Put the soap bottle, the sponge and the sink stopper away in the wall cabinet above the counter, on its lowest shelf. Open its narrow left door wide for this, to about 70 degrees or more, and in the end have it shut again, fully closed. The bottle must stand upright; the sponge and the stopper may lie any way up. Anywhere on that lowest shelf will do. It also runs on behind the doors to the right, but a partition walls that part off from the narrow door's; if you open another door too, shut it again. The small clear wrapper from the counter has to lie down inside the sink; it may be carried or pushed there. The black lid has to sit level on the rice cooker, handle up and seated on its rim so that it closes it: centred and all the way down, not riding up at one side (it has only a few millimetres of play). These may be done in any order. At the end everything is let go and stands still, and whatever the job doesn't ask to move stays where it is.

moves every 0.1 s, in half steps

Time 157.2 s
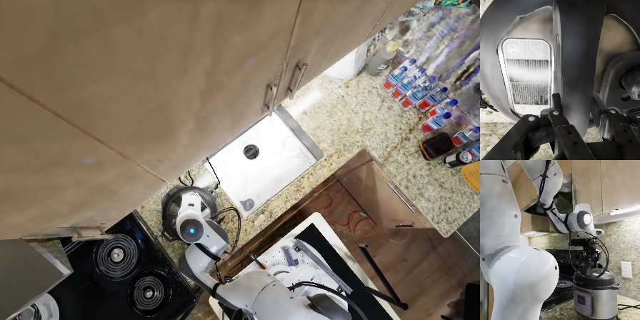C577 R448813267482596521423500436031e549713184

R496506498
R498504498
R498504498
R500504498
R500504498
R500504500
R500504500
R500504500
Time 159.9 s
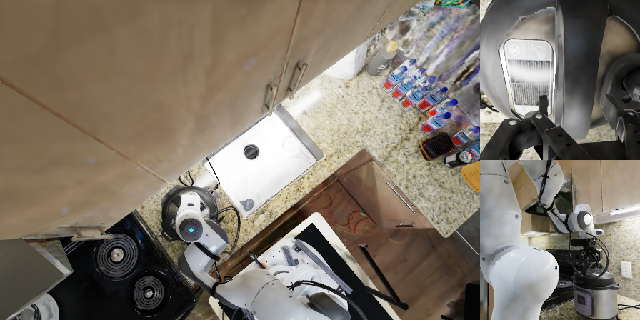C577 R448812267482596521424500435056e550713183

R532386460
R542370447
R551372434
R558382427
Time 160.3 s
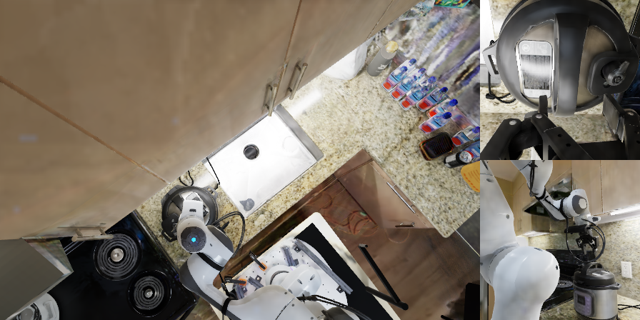C577 R454794260483596522424501435056e560715174

R542422443
R524460463
R506490481
R497510492
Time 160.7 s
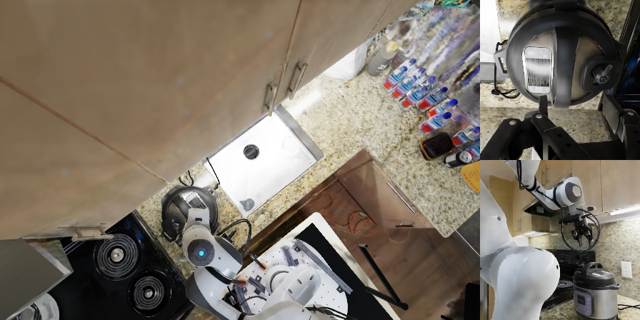C577 R459784255482596523424502435056e567718167

R495518494494504501500
R494516497494504501500
R494512497
R494506501
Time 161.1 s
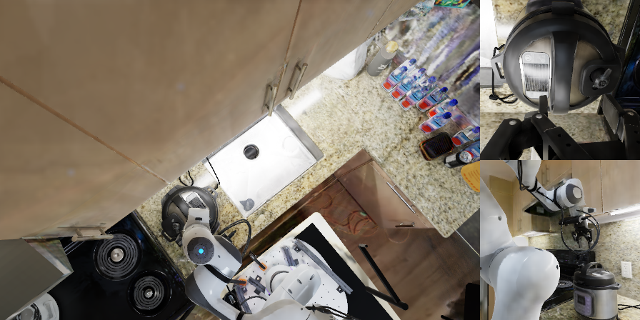C577 R459786254482596521424500435056e566718168

R496500500
R496496502
R498496502
R498496502
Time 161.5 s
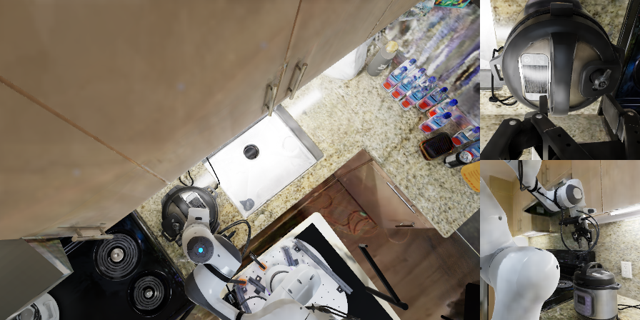C577 R459787254483596520423500436056e566718168

R498496502
R498496502
R498496502
R498496502
hold
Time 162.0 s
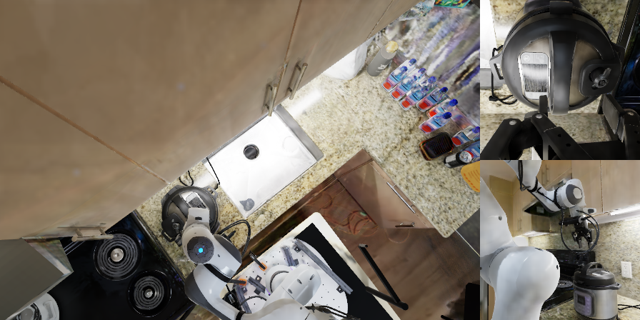C577 R458786254482596521423499436056e566718168

hold
hold
hold
hold
hold
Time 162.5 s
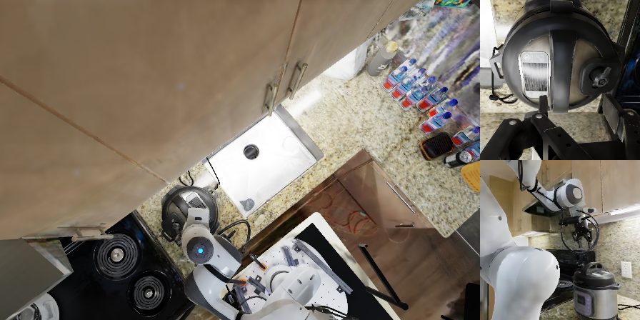C577 R458786255482596521423500436056e566718168

hold
hold
hold
hold
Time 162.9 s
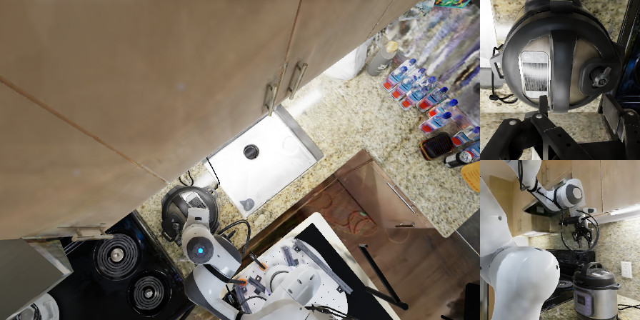C577 R458786255482596521423500436056e566718168

hold
hold
hold
hold
